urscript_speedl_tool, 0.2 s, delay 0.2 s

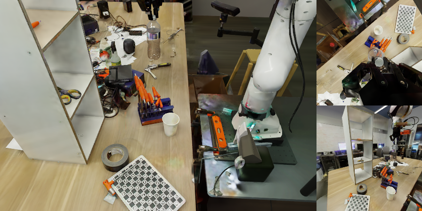R -21 383 944, 13 98 -13, -68 -1 -73, 26. Camera 943, 0 70 72, 100 0 0

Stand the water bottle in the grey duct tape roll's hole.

speedl(in_tool([0.012, 0.229, 0.135, 0.09, -0.01, -0.44]), a=5)
rq_move(254)
